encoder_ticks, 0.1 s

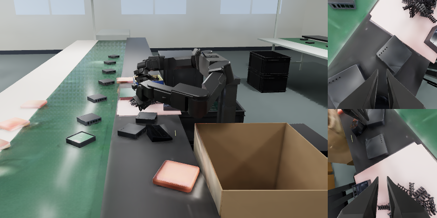R joints -77 37 75 -105 -100 -3 65, 415 -33 135, 0 62 -79, 86 -40 -32, 19. L joints 72 -57 -71 98 92 -20 -69, 440 211 103, 12 -49 -86, -85 -50 16, 19. Camera 475 1723 650, -10 -93 -34, -99 10 0
1171,2474,2902,859,907,2014,2786,19,2863,1401,1241,3158,3098,1818,1257,19

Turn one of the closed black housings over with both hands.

1208,2434,2905,881,896,2012,2761,20,2863,1405,1234,3118,3128,1794,1246,20
